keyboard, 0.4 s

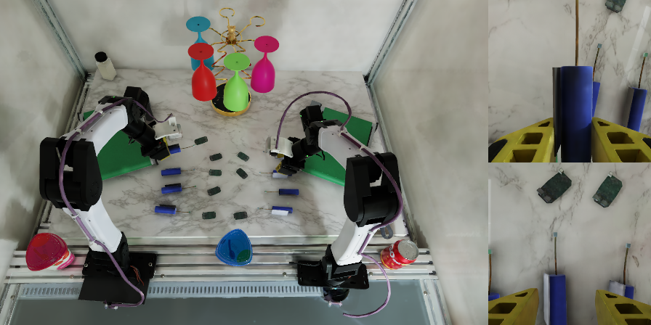R 139 874 499, -52 85 9, 3 -8 100, 40. L -222 851 519, 42 91 3, 31 -11 -95, 22. Camera 946, 3 87 49, 100 -3 0

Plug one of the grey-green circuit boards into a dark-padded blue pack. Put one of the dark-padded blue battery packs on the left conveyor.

R> x1 L> a36 r2 w8 q16 j1 x22
